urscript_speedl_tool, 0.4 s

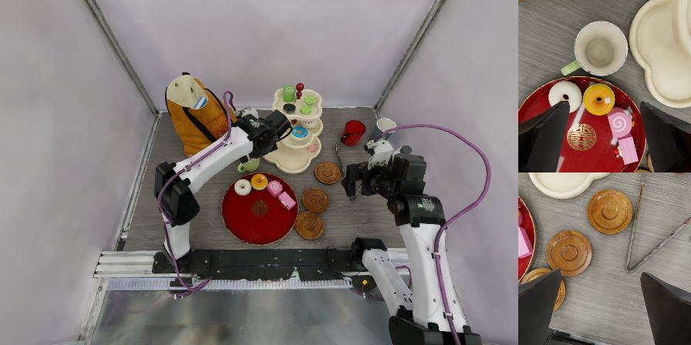R 297 633 335, -21 61 77, 97 0 26, 82. L -32 655 464, -23 76 61, 91 -6 41, 75. Camera 854, -2 87 50, 100 2 0

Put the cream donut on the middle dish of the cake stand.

speedl(in_tool([0.000, 0.000, 0.000, 0.00, 0.00, 0.00]), a=5) # right
rq_move(10) # right
speedl(in_tool([-0.076, -0.056, 0.040, 0.36, -0.30, -0.54]), a=5) # left
rq_move(18) # left
